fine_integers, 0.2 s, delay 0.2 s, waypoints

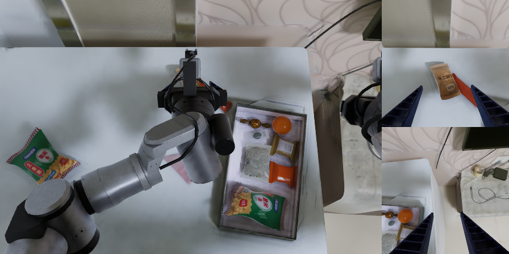R 485 -389 160, 57 -5 -82, -9 -100 0, 50. L 575 -34 75, 78 2 -63, 2 -100 0, 87. Camera 133 -31 1027, 33 0 -94, 0 -100 0
48546,-38864,15953,29701,-1305,9313,4976,57451,-3434,7487,-28274,-357,-13507,8686

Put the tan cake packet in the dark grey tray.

48568,-38833,15974,29706,-1291,9312,4989,59954,-2993,3531,-28237,-421,-13407,7331
